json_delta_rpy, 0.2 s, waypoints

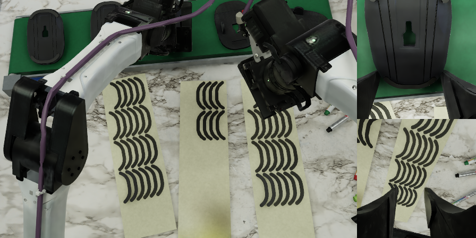R 326 -93 140, 30 14 -94, 43 -90 1, 38. L 519 132 48, 60 0 -80, -1 -100 0, 85. Camera 4 0 852, 38 10 -92, 4 -99 -9

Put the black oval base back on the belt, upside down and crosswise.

{"right": {"position": {"x": 35.2, "y": 10.1, "z": 3.9}, "rotation": {"roll": 1.4, "pitch": -4.9, "yaw": -2.1}, "grip": 1.00}, "left": {"position": {"x": -6.2, "y": 0.2, "z": 4.2}, "rotation": {"roll": 0.4, "pitch": 1.0, "yaw": -0.5}, "grip": 1.00}}
